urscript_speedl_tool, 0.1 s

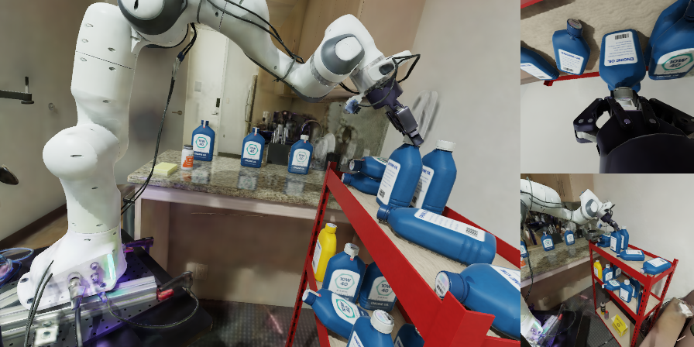R 398 36 644, 68 70 -19, 27 1 96, 41. Camera 342, 4 27 96, 99 -15 0

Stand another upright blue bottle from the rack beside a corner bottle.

speedl(in_tool([0.000, 0.000, 0.000, 0.00, 0.00, 0.00]), a=5)
rq_move(252)
